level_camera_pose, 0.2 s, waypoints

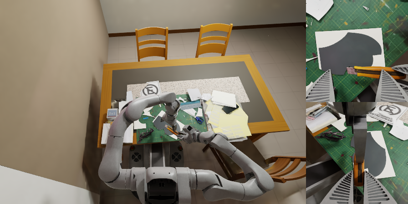R 200 1270 485, -45 80 38, 64 0 77, 25. L 122 1266 555, -2 100 2, 76 2 -65, 118. Camera 1359, 0 85 52, 100 0 0
R550818371455580538564500577025 L530817389498600502576502435118

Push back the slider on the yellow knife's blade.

R549817371454580539564500577000 L533816386500600500576500435120
